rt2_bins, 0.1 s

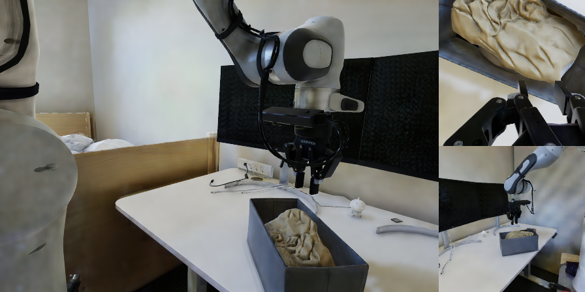R 476 -215 214, 0 0 -100, 43 90 0, 36. Camera -67 -336 403, 82 55 -19, 56 -83 3

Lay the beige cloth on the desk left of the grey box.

0 127 128 126 128 128 127 150
